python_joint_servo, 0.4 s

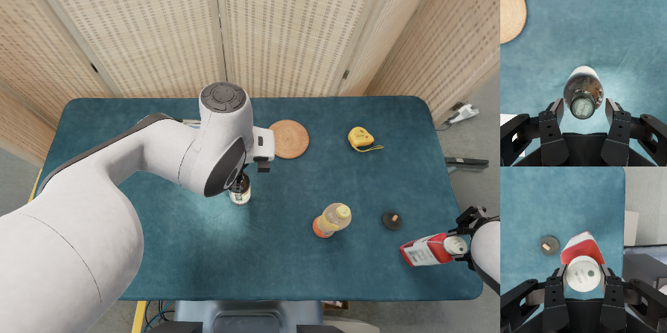R joints -14 -30 -20 -154 -12 125 21, 306 -456 242, 0 0 -100, -100 1 0, 37. L joints -1 3 -23 -130 1 133 20, 477 39 196, 0 -1 -100, -100 -2 0, 50. Camera 225 -6 852, 39 2 -92, 2 -100 -1
right.servo_j([-0.246, -0.523, -0.349, -2.686, -0.213, 2.175, 0.368])
right.gripper.move(0.037)
left.servo_j([-0.024, 0.047, -0.394, -2.272, 0.012, 2.315, 0.341])
left.gripper.move(0.050)

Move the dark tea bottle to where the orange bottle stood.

right.gripper.move(0.000)
left.servo_j([-0.025, 0.058, -0.396, -2.260, 0.027, 2.311, 0.324])
left.gripper.move(0.000)
